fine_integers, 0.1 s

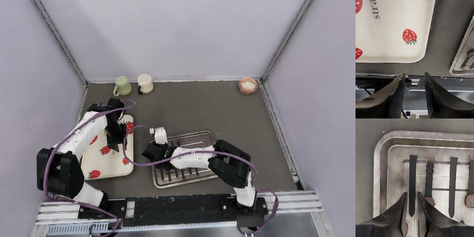R 251 60 32, 69 14 -71, 20 -98 1, 17. L 241 235 123, 2 -4 -100, 18 -98 4, 30. Camera -105 -2 918, 53 -2 -85, -2 -100 1
25112,5985,3157,-28287,-2956,-11604,1693,24126,23539,12331,30920,2774,237,3046

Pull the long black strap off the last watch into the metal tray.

25263,6219,5510,-27996,-2790,-11744,2391,24127,23539,12344,30918,2774,245,3096
